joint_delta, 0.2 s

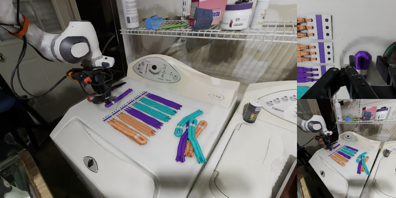R joints 22 1 -11 -139 -1 141 13, 478 96 50, 0 0 -100, -1 100 0, 42. Camera 194 -488 446, 59 58 -57, 66 -75 -8

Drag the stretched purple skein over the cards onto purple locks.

R499540500516512523494501
